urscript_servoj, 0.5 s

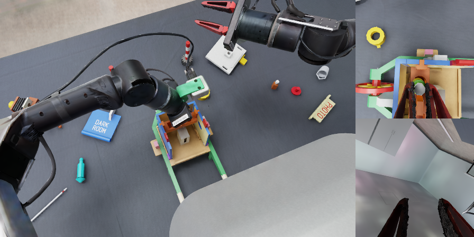R joints 41 123 -49 -76 -37 -133, 524 -138 395, 77 62 -16, -61 62 -50, 28. L joints -36 164 -79 4 60 7, 422 -57 191, -1 -49 -87, -100 3 -1, 11. Camera 169 79 783, 37 -16 -91, -40 -92 0
servoj([0.7211, 2.1538, -0.8522, -1.3318, -0.6452, -2.3258]) # right
rq_move(181) # right
servoj([-0.6322, 2.8664, -1.3792, 0.0624, 1.0431, 0.1158]) # left
rq_move(227) # left

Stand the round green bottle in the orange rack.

rq_move(179) # right
servoj([-0.6174, 2.8653, -1.3851, 0.0608, 1.0347, 0.1242]) # left
rq_move(255) # left
